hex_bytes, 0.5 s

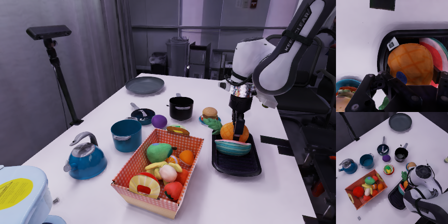R 255 447 611, 2 100 -2, -21 -1 -98, 75. Camera 494, 0 50 87, 100 1 0

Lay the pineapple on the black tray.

8008008008037F87FC9C7
